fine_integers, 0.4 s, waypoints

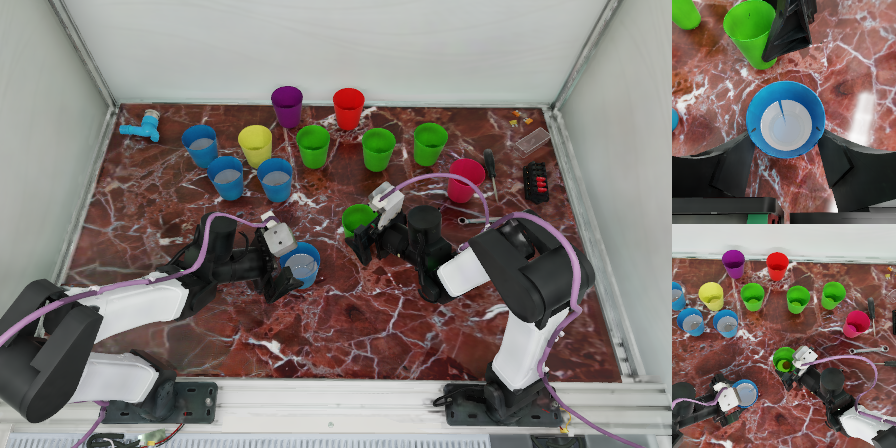R 342 -61 57, 66 69 -30, -72 69 1, 70. L 240 75 85, 36 -83 -42, -93 -38 -4, 69. Camera -170 -6 923, 52 0 -86, 1 -100 1
34248,-6075,5732,-7458,17578,5598,6995,24043,7474,8540,18547,-12835,12182,6936

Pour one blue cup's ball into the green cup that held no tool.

34491,-5893,5272,-7222,17331,5502,6588,23901,7507,7063,18814,-12441,11797,6590
